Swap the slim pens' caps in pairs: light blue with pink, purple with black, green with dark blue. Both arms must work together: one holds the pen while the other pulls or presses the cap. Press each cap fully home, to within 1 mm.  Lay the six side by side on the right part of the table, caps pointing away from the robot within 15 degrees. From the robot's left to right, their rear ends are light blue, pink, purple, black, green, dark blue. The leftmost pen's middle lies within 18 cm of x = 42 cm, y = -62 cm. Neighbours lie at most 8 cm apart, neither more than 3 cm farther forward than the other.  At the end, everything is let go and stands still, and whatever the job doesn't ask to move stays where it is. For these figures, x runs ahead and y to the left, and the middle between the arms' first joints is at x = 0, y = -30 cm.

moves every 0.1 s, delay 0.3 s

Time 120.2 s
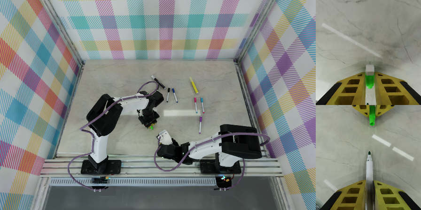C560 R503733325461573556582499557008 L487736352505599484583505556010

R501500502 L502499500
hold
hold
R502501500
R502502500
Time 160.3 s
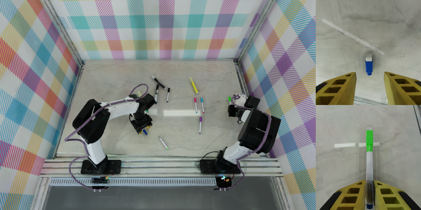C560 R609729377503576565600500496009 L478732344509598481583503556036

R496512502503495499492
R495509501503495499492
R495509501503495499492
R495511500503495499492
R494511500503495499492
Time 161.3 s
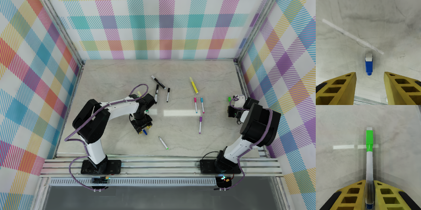C560 R611734379504574567600498496009 L478732344509598481583503556036

R495504500502496500492
R496502500501497500492
R498500500
hold
hold
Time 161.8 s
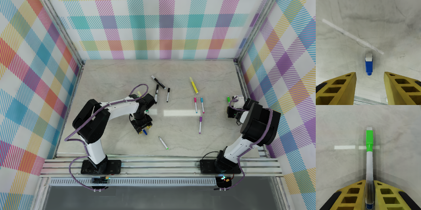C560 R610735379502573568600498499009 L478732344509598481583503556036

hold
hold
R500501500500501500516
R500501500500501500516
R500501500500501500513
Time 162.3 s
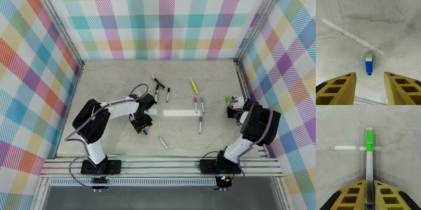C560 R609734379501573569600498501009 L478732344509598481583503556036

hold
hold
hold
R500494499
R500486500
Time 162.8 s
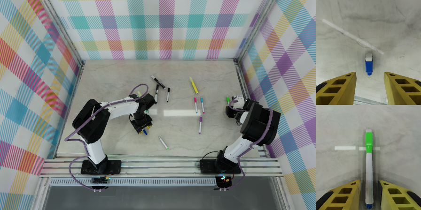C560 R609734379501572569600498501023 L478732344509598481583503556036

R491476495500499500500
R483465491500497500500
R472465485500496500511
R461476479498494501511
R455489472495494502506
R455496470494494503500
R458496470495495502500
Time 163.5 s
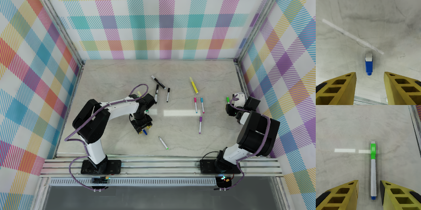C560 R606724378501569572600495504031 L478732344509598481583503556036

R460496471495496501500
R461500471495497501500
R462502472495497500500
R463506471495498500500
R477505478495500500500
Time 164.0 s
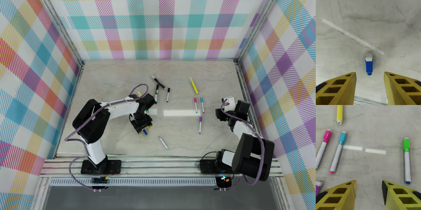C560 R587720369491570571599497516033 L478732344509598481583503556036

R479505478496501500500
R477504478496501499500
R467504473497498499500
R479503480497500499500
R484505480496502499500
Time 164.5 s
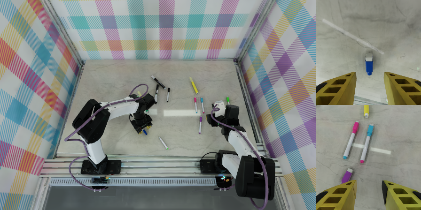C560 R573721361484570569597498524033 L478732344509598481583503556036

R482506479496503498500
R471505474497500498500
R483503481498502498500
R488503483498505498500
R487504483498505497500
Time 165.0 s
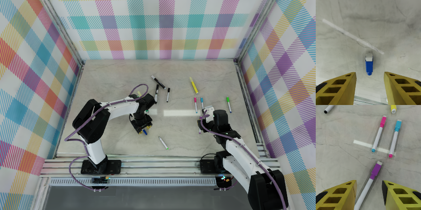C560 R559721353477571567594498534033 L478732344509598481583503556036

R474503478499501498500
R487502485499504498500
R490502488500506498500
R487501488501506497500
R475500482501502497500
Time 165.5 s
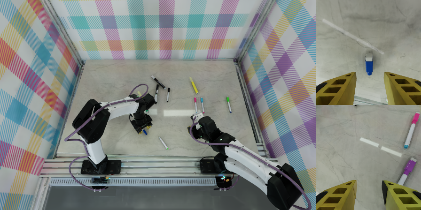C560 R545722345470572563590499544033 L478732344509598481583503556036

R484496491502504498500
R483489497504506501500
R475484498506505503500
R462482492507501504500
R471481498507503505500
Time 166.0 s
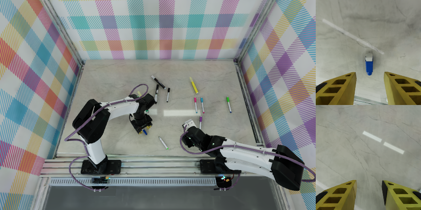C560 R537727336471577558587497548033 L478732344509598481583503556036

R472483499507504505500
R468484497507504506500
R461486493506501505500
R462488494506501506500
R467488497506502507500
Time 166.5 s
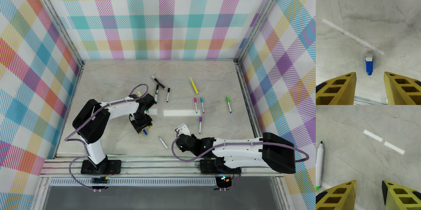C560 R527728330470577556585495552033 L478732344509598481583503556036

R471490498506502506500
R475490500506502506500
R478489501506503506500
R483487504506503505500
R484487504505503505500
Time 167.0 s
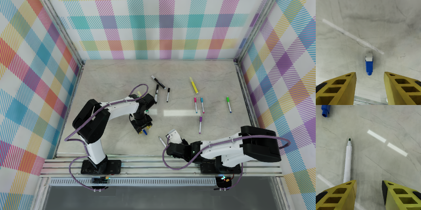C560 R516731324467577555582495557033 L478732344509598481583503556036

R485487504505503504500
R485488502505502504500
R485489502505502503500
R486489502505502503500
R486489503505502503500
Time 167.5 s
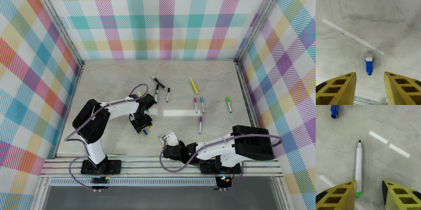C560 R512732323465576555582496557033 L478732344509598481583503556036

R489488504506502503500
R491488505506503503500
R493487505505503503500
R493487506505503503500
R493487506505503503500
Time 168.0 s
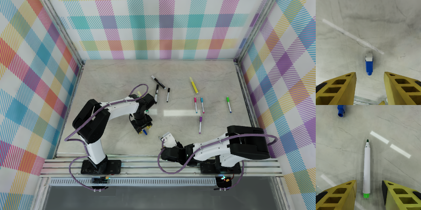C560 R509733321464576554581496558033 L478732344509598481583503556036

R493487506505503503500
R495489505504502502500
R498493503503502501500
R501496502
R501498501
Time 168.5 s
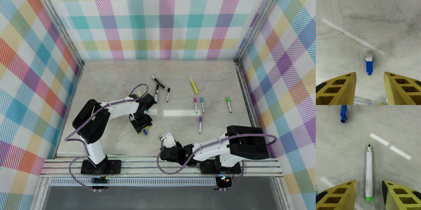C560 R507731322463574557582497557033 L478732344509598481583503556036

hold
R502500499
R502501499
R502501499
R502501499
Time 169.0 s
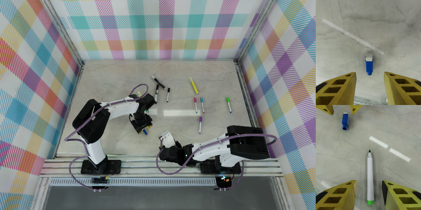C560 R507729323463572559583497556033 L478732344509598481583503556036

hold
hold
hold
hold
R499503500 L501504500
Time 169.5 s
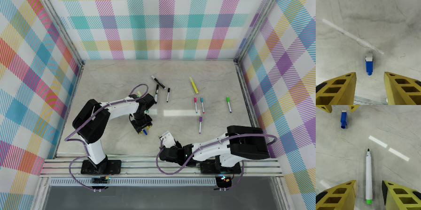C560 R507730323464572559583496556033 L478732344509598481583503556036

R499507500 L501507500
R499510500 L500510499
R499509500 L501510500
R500512500 L503511502
R500514500 L505512504
R501516500 L505514504
R502516500 L505514504
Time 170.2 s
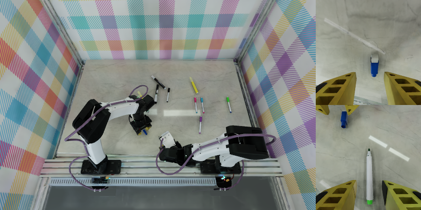C560 R507730323464572559583496556033 L477733343508598480583505556036

R503514500 L505513504
R504512500 L505511503
R504510500 L504511502
R505510500 L503510502
R505510500 L503510502
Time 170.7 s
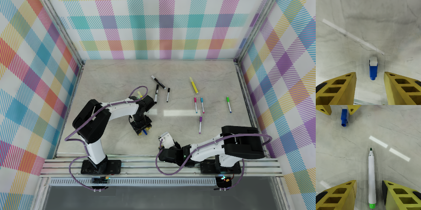C560 R506732323463572559583496556033 L478734343509598481583503556036

R505510500 L503508502
R504509500 L502505501
R502505500 L502502501
hold
hold
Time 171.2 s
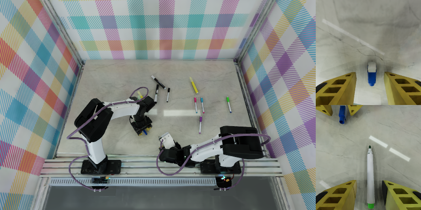C560 R507734323464572559583496556033 L478736343509598481583503556036

hold
hold
hold
R501502499
R501503499
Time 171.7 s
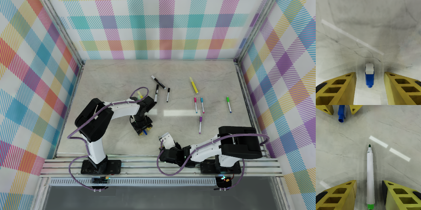C560 R507734323463572559583496556033 L478737344510598482583502556036

R500503499500500499467 L499500500500500500463
R500502500500500500467 L499500500500500500463
R501502500500500499487 L500500500500500500485
R501501500500500499492 L500500499500500500491
R501501500500500499492 L500500499500500500491
R501501500500500499492 L499500500500500500491
R501497500 L501491500
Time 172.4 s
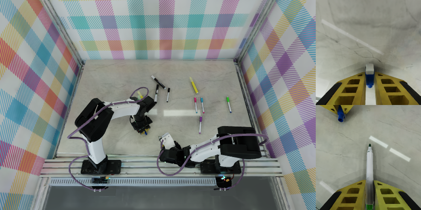C560 R507735323463572559583496556009 L478737344510598482583502556010

R501493500 L502483501
R501487500 L513480506500496500491
R501483500 L523478510500493500491
R500482500 L524481510501494499491
R496480500 L520488505499494501491
R495480501 L515492502498494502491
R494480501 L515492503498494502491
R494480501 L515491504499495501491
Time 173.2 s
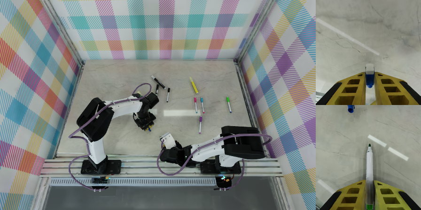C560 R508733323465573559583494556009 L484732347512598484580500560010

R494482501 L510492502499497501491
R492484503 L507493499
R490486506501499503492 L505494497
R488486507501499504492 L506494496
R487487509501499504492 L506494496499501501491
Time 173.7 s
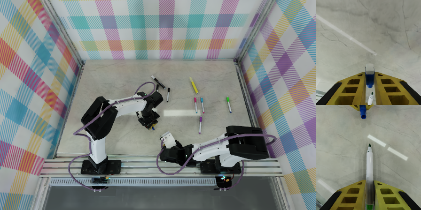C560 R509731323466573559583494556009 L489731349512598484577501564010

R485487509501499505492 L506494497
R484487507501499505492 L505494498
R484487505501499505492 L504494499
R485488503501498505492 L504494499
R487488503500499505492 L503494500
